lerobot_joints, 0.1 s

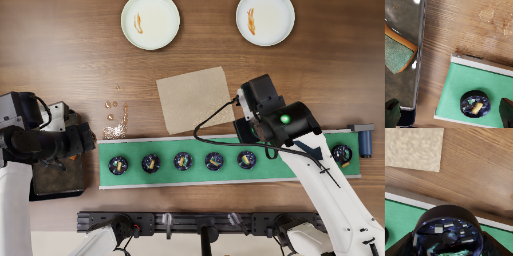R joints 22 102 78 -67 0 1, 297 -127 104, -1 0 -100, 35 -93 0, 56. L joints 18 91 72 -73 -1 1, 256 333 138, -1 0 -100, 31 -95 0, 82. Camera 288 32 749, 1 0 -100, 0 -100 0
{"right_j1.pos": 22.2, "right_j2.pos": 102.1, "right_j3.pos": 78.4, "right_j4.pos": -67.0, "right_j5.pos": 0.1, "right_j6.pos": 1.3, "right_grip.pos": 60, "left_j1.pos": 17.9, "left_j2.pos": 90.7, "left_j3.pos": 72.4, "left_j4.pos": -72.9, "left_j5.pos": -0.6, "left_j6.pos": 0.6, "left_grip.pos": 87}

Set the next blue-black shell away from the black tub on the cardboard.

{"right_j1.pos": 27.2, "right_j2.pos": 116.5, "right_j3.pos": 97.2, "right_j4.pos": -69.8, "right_j5.pos": 0.4, "right_j6.pos": -3.5, "right_grip.pos": 48, "left_j1.pos": 17.9, "left_j2.pos": 90.7, "left_j3.pos": 72.4, "left_j4.pos": -72.9, "left_j5.pos": -0.6, "left_j6.pos": 0.6, "left_grip.pos": 88}
